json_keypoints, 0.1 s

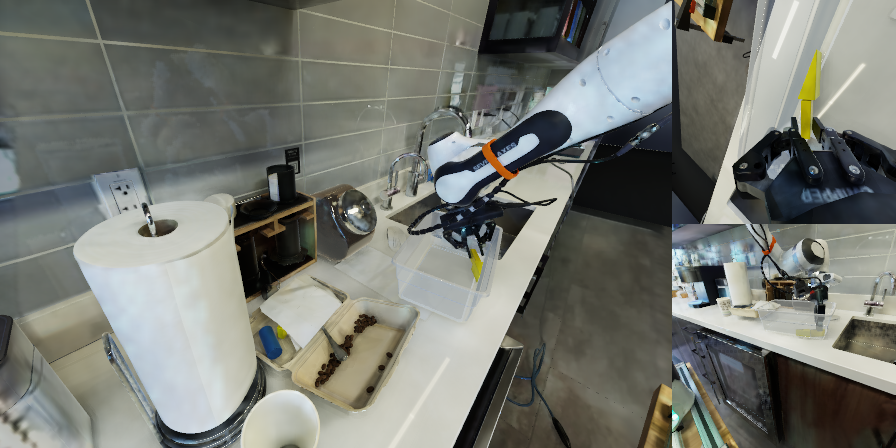R 528 -183 205, -33 -29 -90, 69 58 -44, 28. Camera 252 525 635, 70 -53 -47, -59 -80 2
{"arm": {"points": [568.0, -147.4, 312.5, 511.6, -196.4, 215.6, 544.7, -168.6, 194.3]}}

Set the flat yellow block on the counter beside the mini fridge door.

{"arm": {"points": [562.7, -148.3, 305.4, 507.3, -192.9, 205.8, 541.4, -165.6, 186.1]}}
